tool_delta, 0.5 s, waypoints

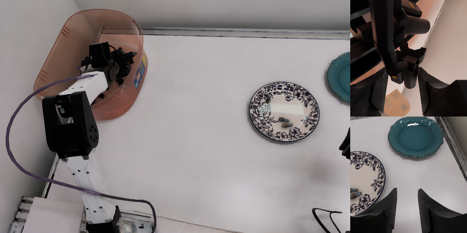R 350 712 253, 35 29 89, 93 1 -37, 30. L -330 813 621, -16 70 69, -23 -71 67, 43. Camera 876, -15 90 42, 99 16 0

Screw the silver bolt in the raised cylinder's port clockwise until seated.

R499498500501500500501 L495497505498500500457
